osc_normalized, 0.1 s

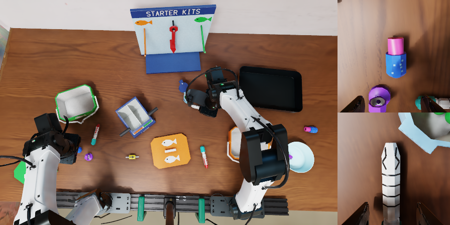R 385 -135 22, 4 17 -99, 96 -28 -1, 35. L 192 376 82, 1 17 -98, 100 -10 -1, 45. Camera 145 6 874, 25 1 -97, 3 -100 0

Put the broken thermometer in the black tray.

[-0.001, 0.001, 0.003, 0.000, 0.000, 0.000, 0.28, 0.000, 0.000, 0.000, 0.000, 0.000, 0.000, 0.05]
